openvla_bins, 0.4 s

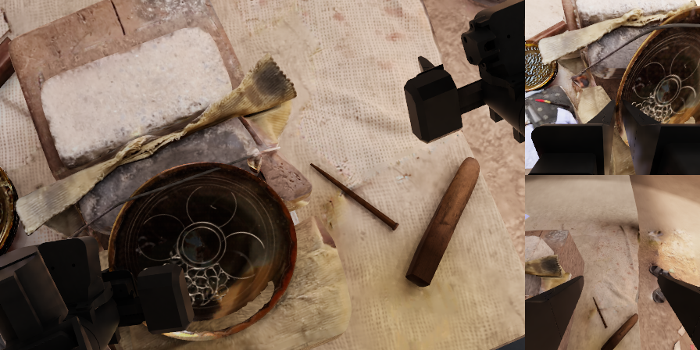R 203 -125 836, -29 -50 82, 92 -38 10, 86. L -154 106 873, 11 -33 94, 97 -15 -17, 6. Camera 1193, 0 -29 -96

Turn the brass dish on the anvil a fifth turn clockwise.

128 128 128 128 128 128 255 128 108 123 119 113 178 2
